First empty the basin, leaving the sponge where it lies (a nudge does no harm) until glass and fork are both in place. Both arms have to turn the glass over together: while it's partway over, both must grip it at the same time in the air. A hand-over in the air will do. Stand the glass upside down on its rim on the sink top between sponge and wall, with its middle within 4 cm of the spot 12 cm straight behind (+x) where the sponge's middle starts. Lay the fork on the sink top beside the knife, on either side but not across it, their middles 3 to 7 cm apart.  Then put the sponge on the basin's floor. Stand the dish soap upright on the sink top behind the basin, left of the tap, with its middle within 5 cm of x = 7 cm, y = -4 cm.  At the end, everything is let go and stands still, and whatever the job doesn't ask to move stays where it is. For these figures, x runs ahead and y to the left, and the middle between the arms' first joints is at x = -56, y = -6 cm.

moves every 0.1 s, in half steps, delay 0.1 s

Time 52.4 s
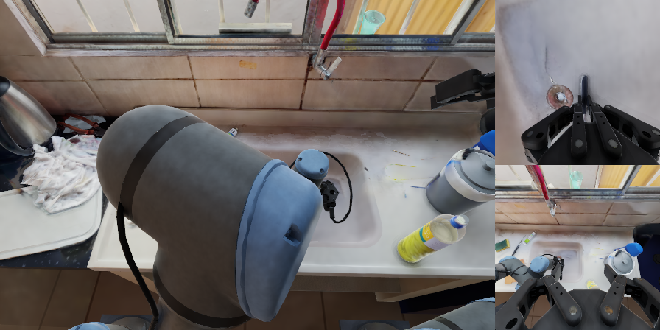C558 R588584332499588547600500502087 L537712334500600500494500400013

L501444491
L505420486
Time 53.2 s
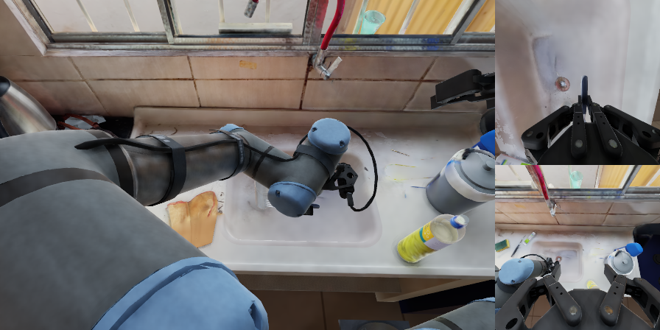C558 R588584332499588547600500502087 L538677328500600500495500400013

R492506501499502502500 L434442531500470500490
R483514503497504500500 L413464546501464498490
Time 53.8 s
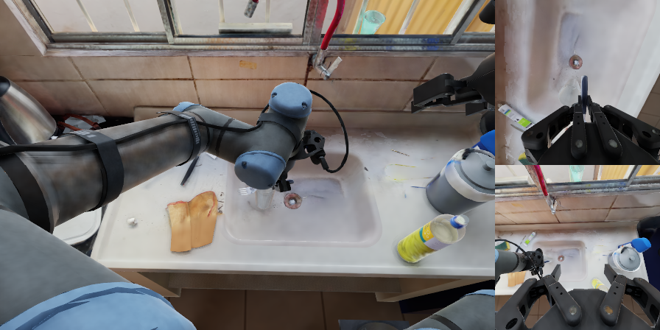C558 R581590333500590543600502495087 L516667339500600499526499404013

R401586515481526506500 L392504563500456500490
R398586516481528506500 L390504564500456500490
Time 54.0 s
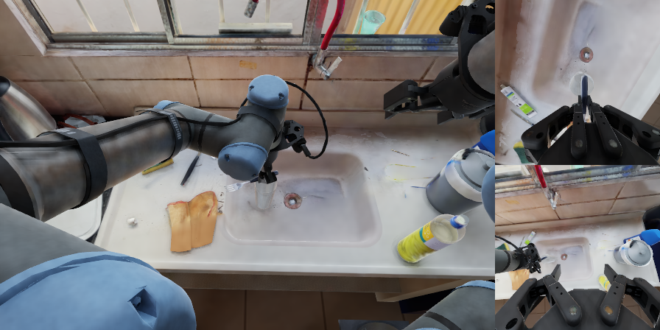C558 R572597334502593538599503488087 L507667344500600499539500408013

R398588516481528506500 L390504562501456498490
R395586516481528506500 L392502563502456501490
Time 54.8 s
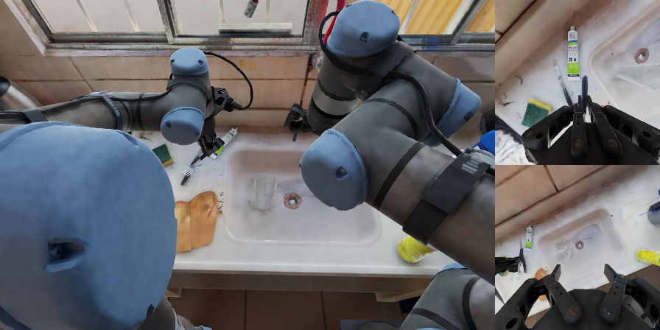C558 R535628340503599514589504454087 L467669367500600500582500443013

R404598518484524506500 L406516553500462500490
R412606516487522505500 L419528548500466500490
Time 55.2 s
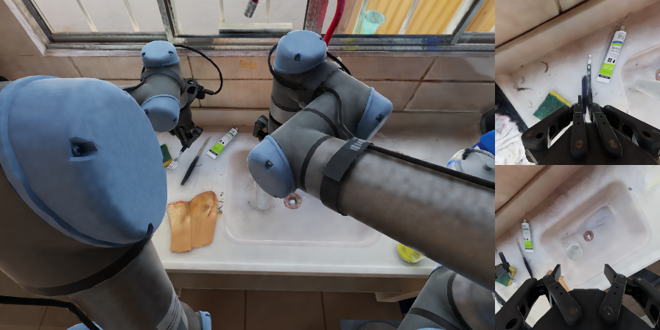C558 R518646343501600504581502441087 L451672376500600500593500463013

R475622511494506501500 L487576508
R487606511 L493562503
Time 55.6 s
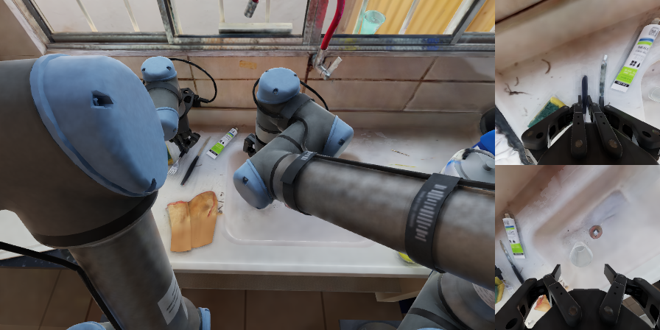C558 R513666345500600501578500438087 L448684378500600500594500467013

R503522502 L500516500
R502512501 L501508498
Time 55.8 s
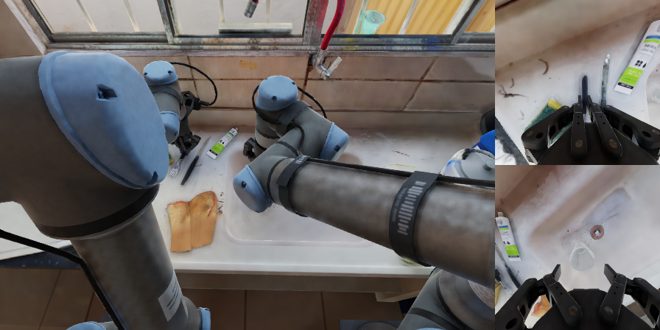C558 R513670346500600501578500438087 L448687378500600500594500467013

hold
hold
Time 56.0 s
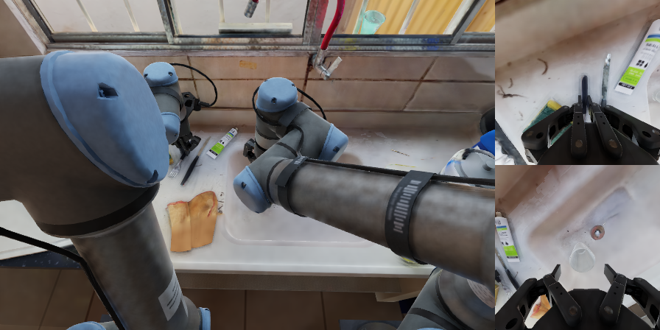C558 R513671346500600501578500438087 L448687378500600500594500467013

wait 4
R500512500 L500500500500500500514
R500524500 L500500500500500500511
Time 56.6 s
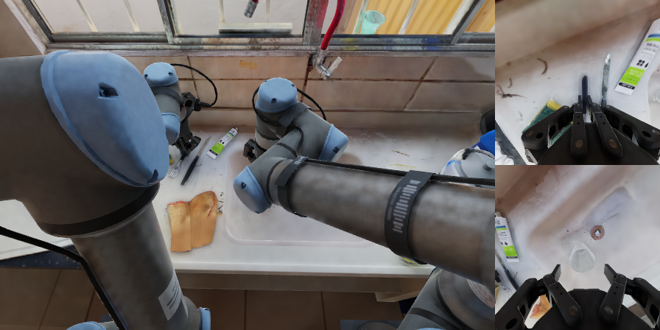C558 R513671346500600500578500438087 L448687378500600500594500467013

R501554498 L500498500500500500511
R502576497
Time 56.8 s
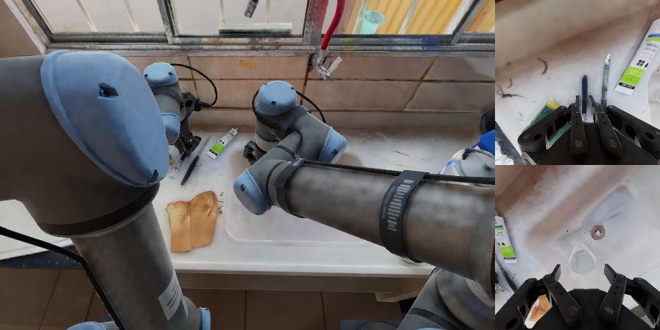C558 R513674346500600501578500438087 L448687378500600500594500467023

R502578497 L500488500
R501564498 L500478500
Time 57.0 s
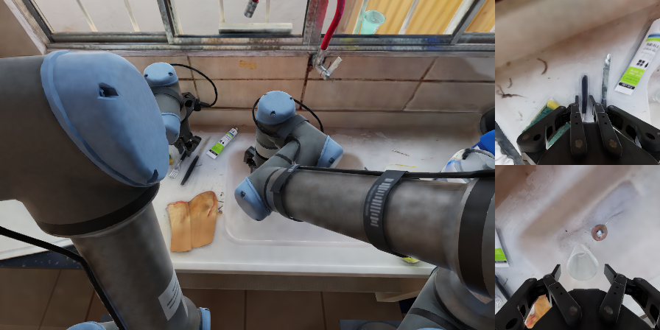C558 R514681345500600500578500438087 L448687378500600500594500467024

R500544500 L499450502
R500534500 L499428502
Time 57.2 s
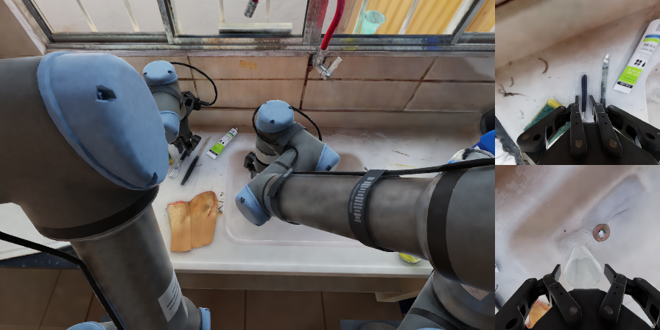C558 R514686345500600500578500438087 L448685378500600499594500467024

R500516500500502500460 L499412502
R500506500500502500460 L499412502
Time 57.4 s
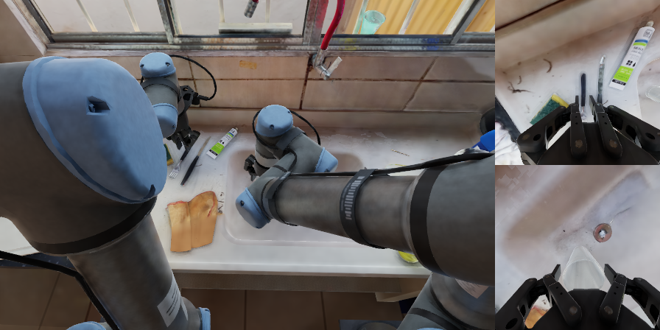C558 R514689345500600500578500438087 L448679378500600499594500467024

R500500500500500500460 L499434502
R500500500500500500460 L499454502
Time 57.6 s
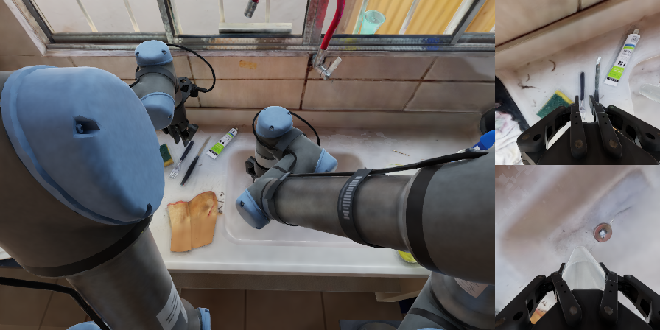C558 R514689345500600500578500437069 L448671378500600499594500467024

R500500500500500500460 L499480502
R500500500500500500460 L499488502
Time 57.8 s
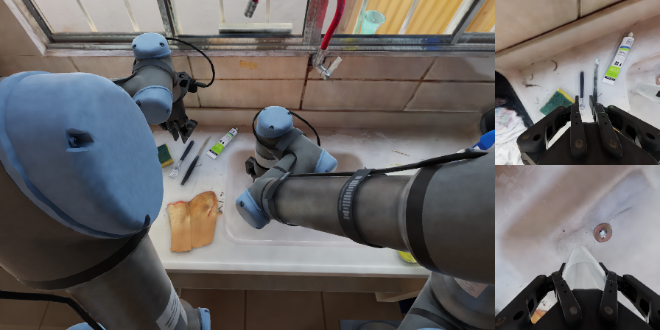C558 R514689345500600500578500437068 L448668378500600499594500467024

R500500500500500500460 L499496502
L499496502
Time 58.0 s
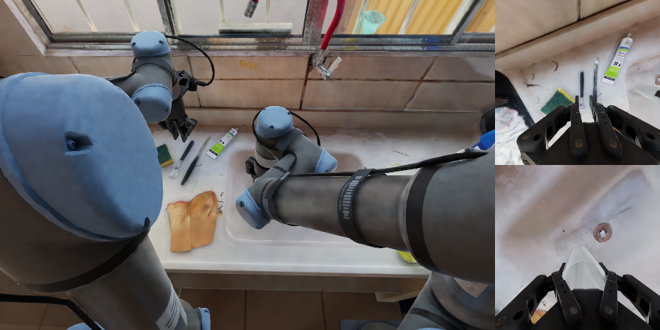C558 R514689345500600500578500437068 L448668378500600499594500467024

hold
hold
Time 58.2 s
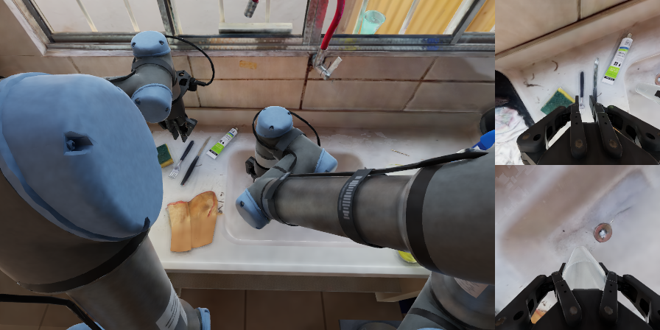C558 R514689345500600500578500437068 L448667378500600500594500467024

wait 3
R500488500 L501496498499500494500
R500476500 L502492497497500490500
R499442502 L504480491493500478506
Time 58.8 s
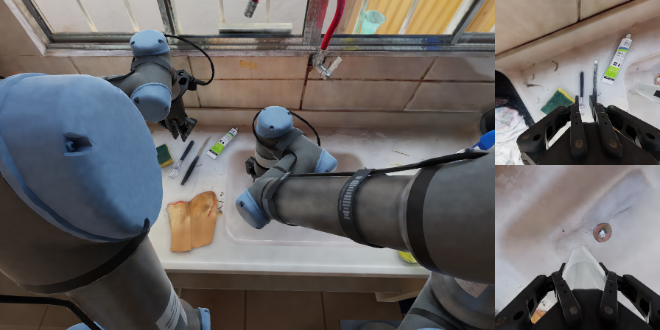C558 R514689345500600500578500437068 L448667378502600499594498467024

R496416502 L506472487489500470506
R488386504509500511490 L508458481485500455513
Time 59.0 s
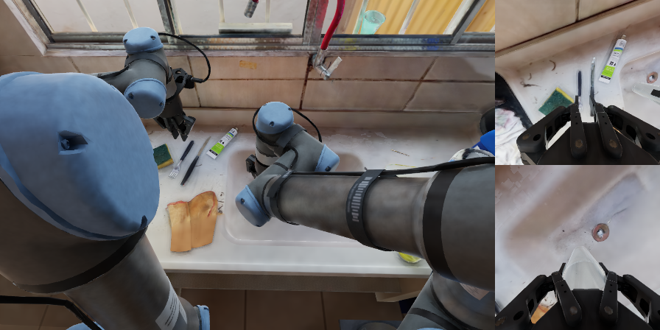C558 R514684345501600500578499437068 L449665377508600497594491467027

R480376503517500522490 L512452479481500447507
R466384503529500535490 L512444476480500439513
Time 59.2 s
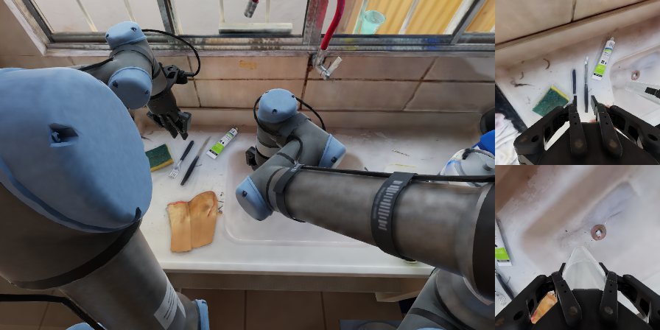C558 R513674345497600503578504437068 L450661375522597492592476468034

R459400503533500543490 L513444478478498438507
R452420502540500551490 L512446476479498436514
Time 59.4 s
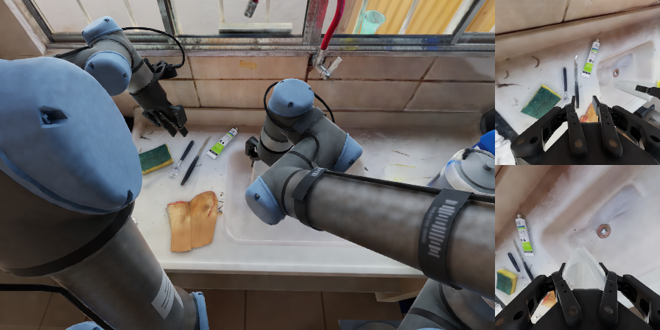C558 R510664346486598512576518438068 L451656373540590486585457470041

R452426502542498552490 L513446475478498438508
R452436502543500553490 L513444475479500436514
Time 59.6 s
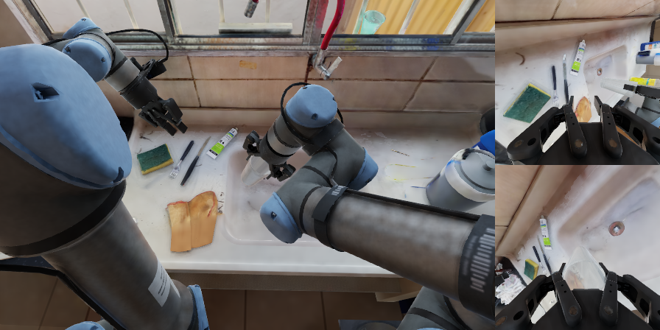C558 R506657346471593524572537442068 L452651371557579480575439474048

R452436502543500553490 L512442476478500438508
R450440501542500555490 L511442478479500436514
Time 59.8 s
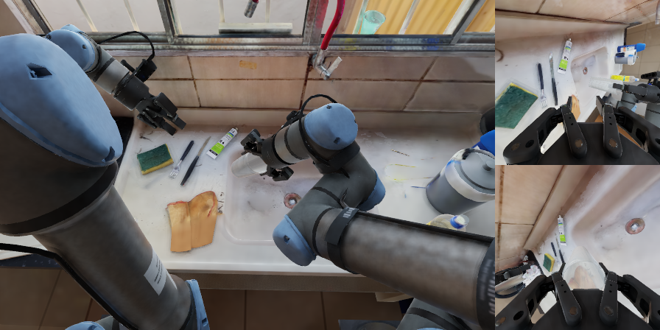C558 R502651346457583536564556448068 L453645368572565475561424479056

R451442500543498553490 L509444477478500438508
R453444501543500553490 L509446477478500438514
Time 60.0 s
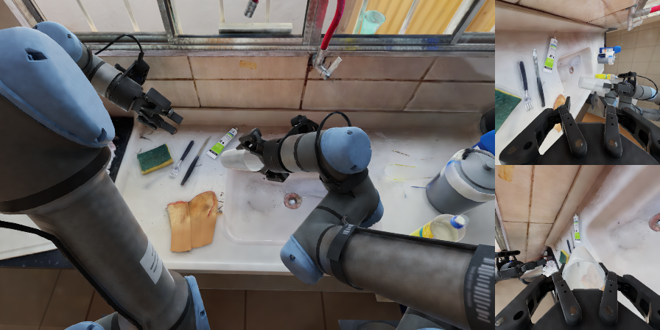C558 R497645347443568546553573457068 L454640366583548471545412484063

R453442501543500553490 L509446477478500441507
R453444501542500555490 L508454481483500448511
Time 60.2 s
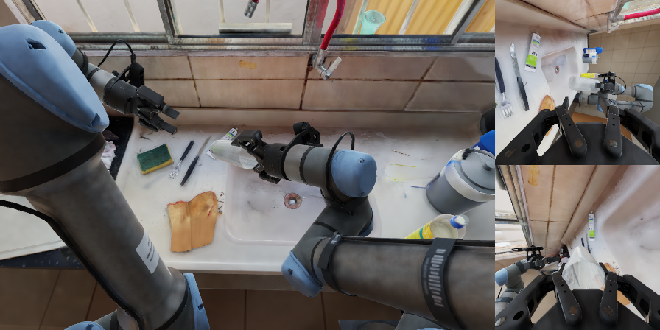C558 R493640347433551554540586468068 L455635364590529469527404491070

R453444501543498553490 L506460485484498457505
R461452499536500545490 L504476491489498470506
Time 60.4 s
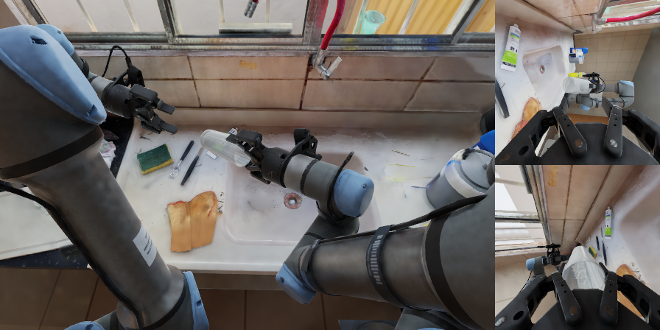C558 R489635347426531560524595480068 L456630362594512467512401496075

R466456500531500539490 L502484494492500480500
R477472501520500527490 L501496498497500490500
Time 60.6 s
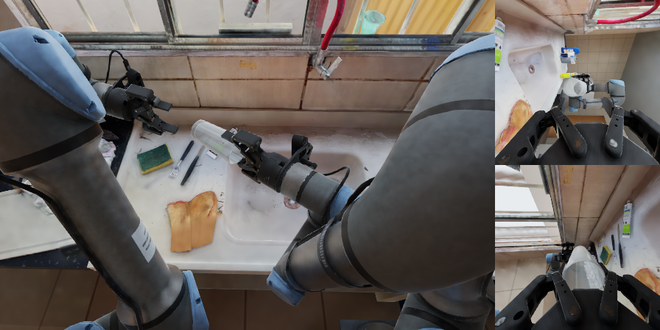C558 R485631347423513562511599492068 L456628361595503468503400499078

R483480500514500518490
R493492500507500507490
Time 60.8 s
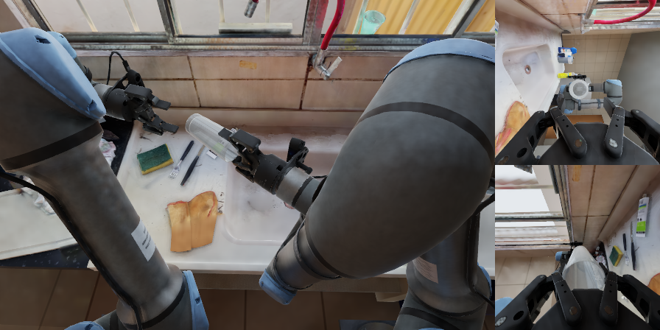C558 R483628347422503563502600498068 L456627361595500468500400500079

R496494499
hold
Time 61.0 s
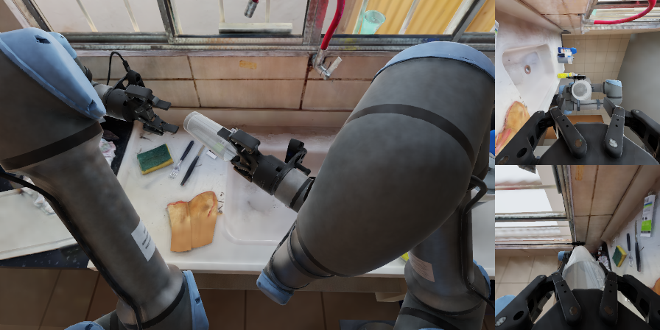C558 R483628347422500563500600500068 L457627361595500468500400500079

hold
hold
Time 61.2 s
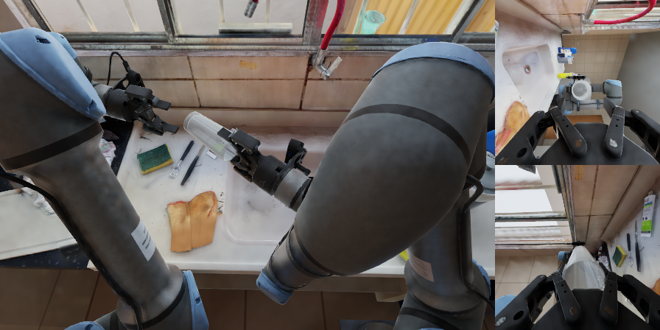C558 R483628347422500563500600500068 L457627361595499468500400500079

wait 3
L510500497
L519500494
L543500484
L559500478
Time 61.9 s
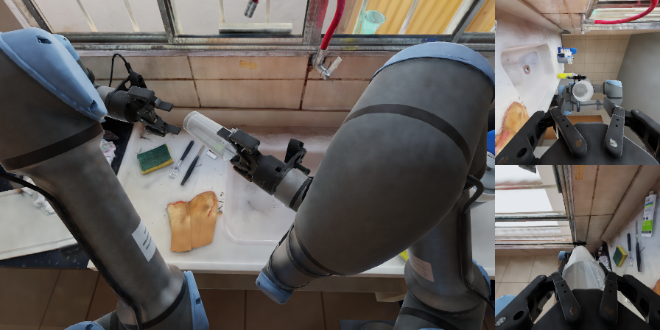C558 R483627347422500563500600500068 L459628361595499468499400501079

L573500473
L572500475
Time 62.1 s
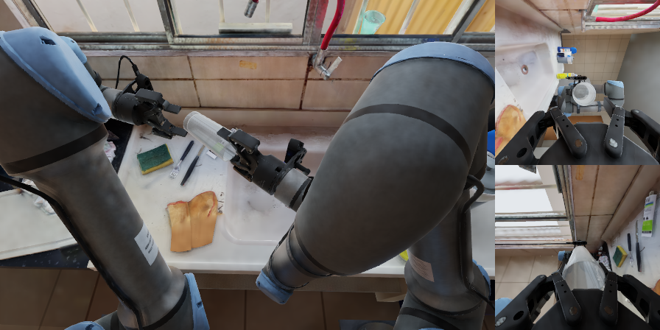C558 R483627347422500563500600500068 L464628358595499468499400501079

L557500479
L542500486
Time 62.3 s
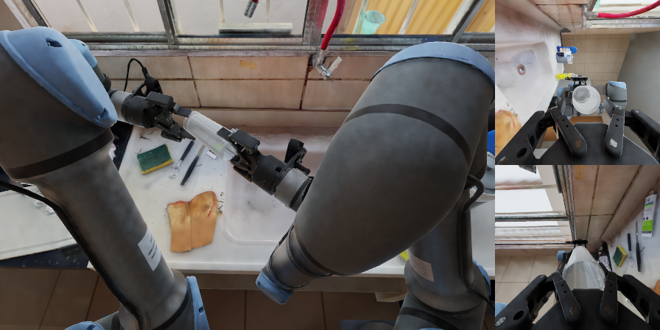C558 R483627347422500563500600500068 L471628356595499468499400501079

L519498494502500501460
L508496499502500501460
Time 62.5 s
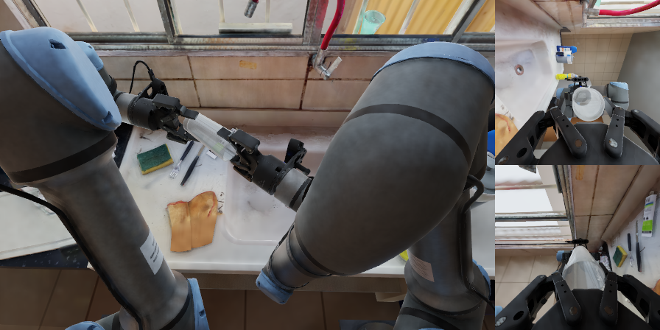C558 R483627347422500563500600500068 L474628355595499468499400501078

L500496500502500501460
L498498499500502500460
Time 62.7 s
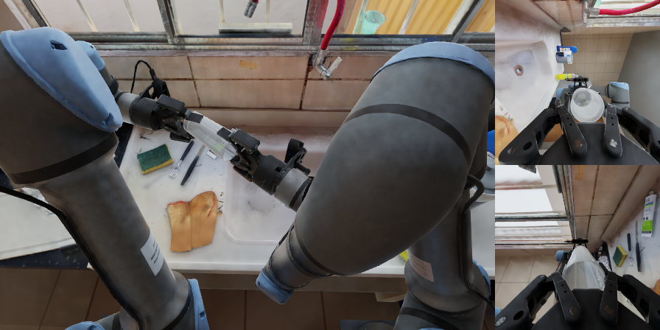C558 R483627347422500563500600500068 L474628355595500468500400500059

L498498499500502500460
L498498499500502500460
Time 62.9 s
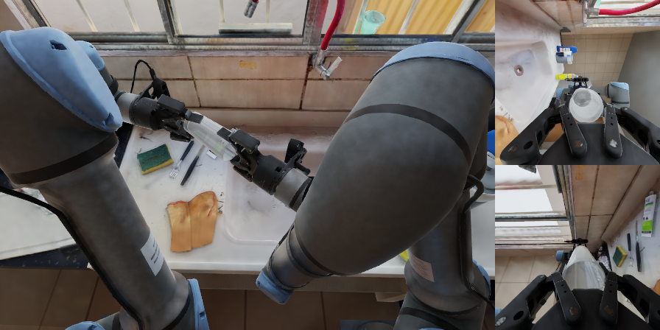C558 R483627347422500563500600500068 L474628355595500468500400500058

L500500500500500500460
hold
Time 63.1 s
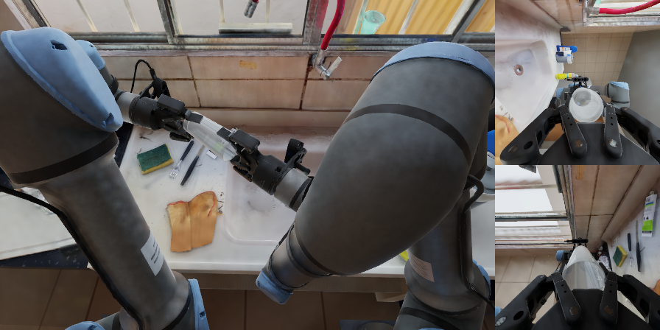C558 R483627347422500563500600500068 L474628355595500467500400500058

R502500501500500500520
R503500500500500500520
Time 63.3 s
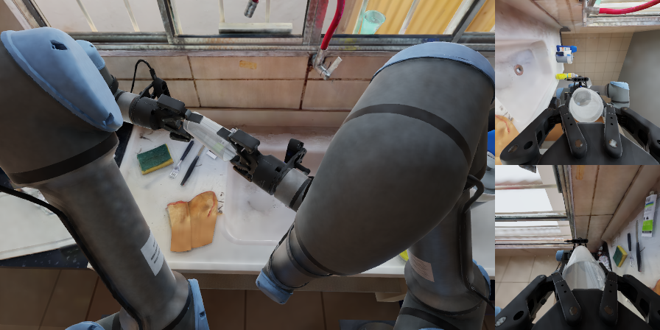C558 R483627347422500563500600500068 L474628355595500467500400500058

R503500500500500500520
R500502500498500499514
